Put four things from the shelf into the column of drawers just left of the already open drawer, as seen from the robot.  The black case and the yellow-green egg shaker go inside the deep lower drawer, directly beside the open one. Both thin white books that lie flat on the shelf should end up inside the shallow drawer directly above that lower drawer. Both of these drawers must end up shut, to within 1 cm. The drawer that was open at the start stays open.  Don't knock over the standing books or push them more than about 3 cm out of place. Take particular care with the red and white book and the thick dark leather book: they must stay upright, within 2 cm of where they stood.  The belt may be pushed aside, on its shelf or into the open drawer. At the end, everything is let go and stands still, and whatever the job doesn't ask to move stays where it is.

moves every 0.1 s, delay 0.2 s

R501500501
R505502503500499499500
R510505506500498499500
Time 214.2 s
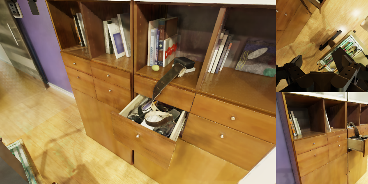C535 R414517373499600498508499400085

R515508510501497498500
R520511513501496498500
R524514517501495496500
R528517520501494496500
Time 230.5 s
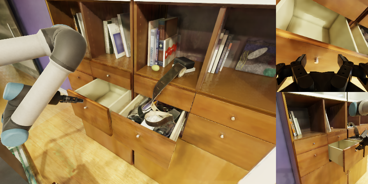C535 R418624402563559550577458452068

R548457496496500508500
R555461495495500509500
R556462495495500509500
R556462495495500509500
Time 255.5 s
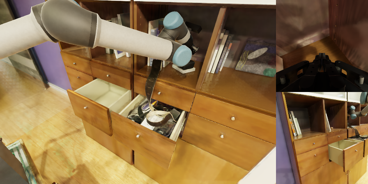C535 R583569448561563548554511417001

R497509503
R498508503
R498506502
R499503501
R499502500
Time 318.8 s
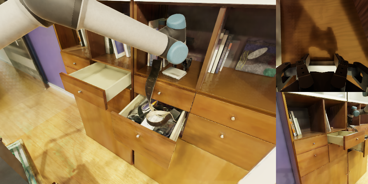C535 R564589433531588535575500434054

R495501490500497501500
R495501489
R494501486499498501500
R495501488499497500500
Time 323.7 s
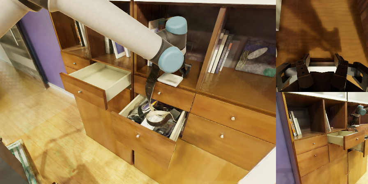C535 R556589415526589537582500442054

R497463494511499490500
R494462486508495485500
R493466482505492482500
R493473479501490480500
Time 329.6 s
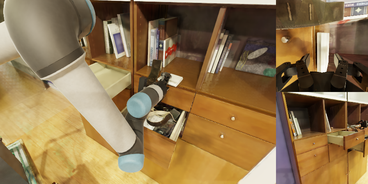C535 R540589396552518583510402515046

R499500500500500500475
R500500500500500500479
R500499500500500500479
R500500500500500500479
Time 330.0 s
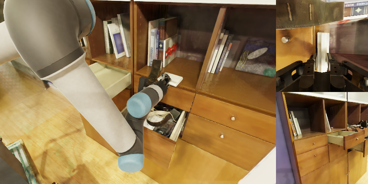C535 R540589396552518583510402515021

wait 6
R496485494
R492471489499500501490
R484460477496500502490
R479459469493500504482
R474456464491500504482
R473454466491501503482
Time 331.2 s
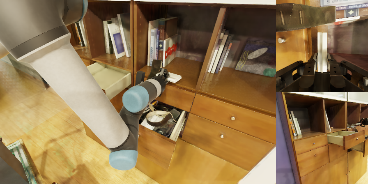C535 R536581392552522583513402518019

R470453476490502501490
R468452484489503500490
R466451497488505498490
R464451504488506497490
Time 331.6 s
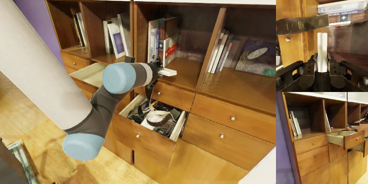C535 R524566382551534579518406529019

R463453512488506496490
R463454515488506496490
R464455517488506495490
R463454517488506495490
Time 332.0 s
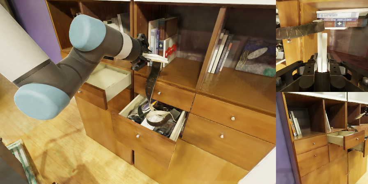C535 R511550384557545569519411542019

R477470510492504497490
R490485504497502498490
R500497500
R500497500
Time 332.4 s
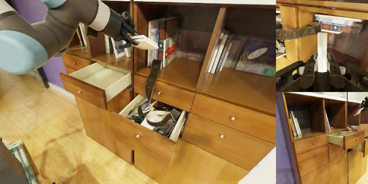C535 R500537389563551559518417552019

R500498500
R500498499
R500498500
R500498500
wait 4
R495507508500499501490
R480528529501498505490
R455557556501496509490
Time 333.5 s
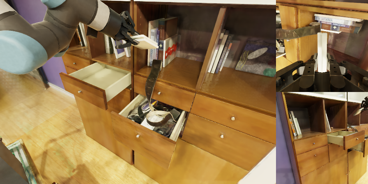C535 R500537390564550559518416552019

R428582576501495513490
R405593581500494514490
R433563551500496510490
R428559542499496509490
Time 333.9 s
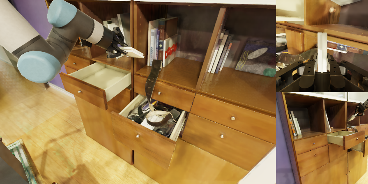C535 R483557410555555563524418552019

R421558536499497510490
R404566540498496511490
R436542521498498507490
R470521508499499503490
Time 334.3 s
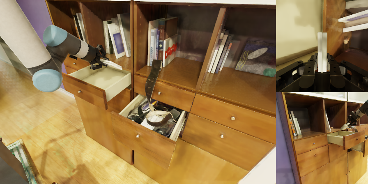C535 R454580428544562565532421553019

R491508501
R498504499
R498503499
R499503499
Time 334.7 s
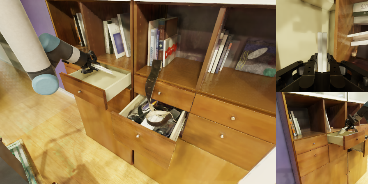C535 R443587432541564565534423554019

R499503499
R499503500
hold
hold
hold
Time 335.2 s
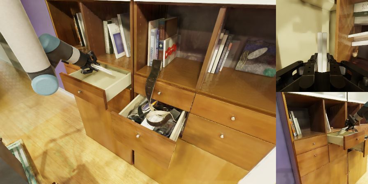C535 R443587432541564565534423554019

hold
R504503505501500499490
R512513516504500497490
R520526529508500495490
R521537535510500494490
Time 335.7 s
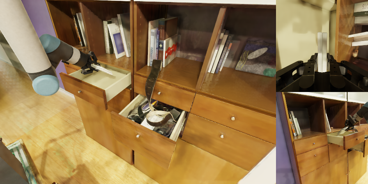C535 R444588433541563565534423554018

R515539531510499494490
R508530521508499496490
R503515510504500498490
R500503503
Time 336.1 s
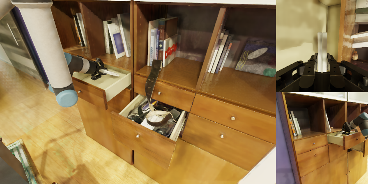C535 R451601444545552572528415544018

hold
R499498501
R500498501
R500498501
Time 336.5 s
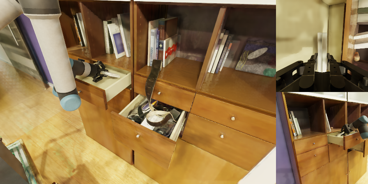C535 R451603445546550573527414543018

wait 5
R500499501500500500532
R500500500500500500532
R500500500500500500532
R500500500500500500523
R500501500500500500512
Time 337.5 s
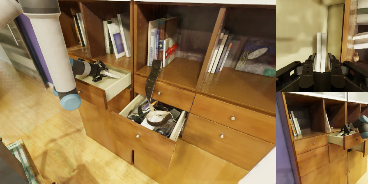C535 R451603446546550573527413542032

hold
hold
hold
hold
